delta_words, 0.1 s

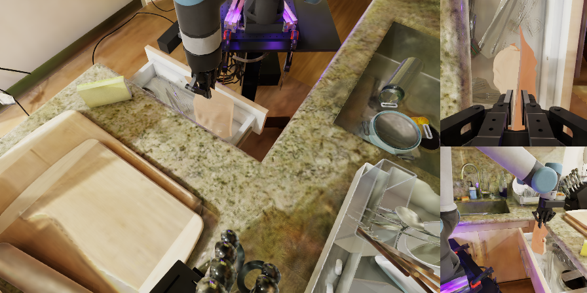R -28 489 408, 4 100 4, 55 -6 83, 10. Camera 537, 0 89 45, 100 0 0

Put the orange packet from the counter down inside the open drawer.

R up 19 open 40
